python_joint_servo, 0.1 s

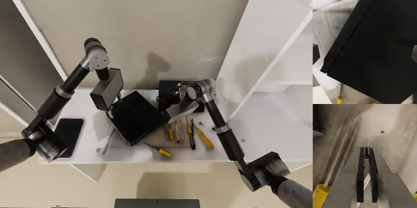R joints 132 -95 -116 -82 15 106 2, 572 -86 33, 24 13 -96, 49 -87 0, 4. L joints -131 -90 137 -102 -37 126 -138, 553 186 157, -1 -1 -100, 97 -26 0, 80. Torso joints 492. Base. Camera 146 -1 684, 63 1 -78, 1 -100 0
right.servo_j([2.308, -1.653, -2.018, -1.433, 0.269, 1.845, 0.027])
right.gripper.move(0.004)
left.servo_j([-2.291, -1.579, 2.385, -1.774, -0.651, 2.207, -2.415])
left.gripper.move(0.080)
torso.move(0.492)
base.move(0.000, 0.000, 0.000)

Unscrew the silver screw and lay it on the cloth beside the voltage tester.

right.servo_j([2.307, -1.652, -2.018, -1.431, 0.269, 1.838, 0.027])
right.gripper.move(0.000)
left.servo_j([-2.291, -1.579, 2.384, -1.775, -0.653, 2.208, -2.415])
left.gripper.move(0.081)
base.move(0.000, 0.000, 0.001)
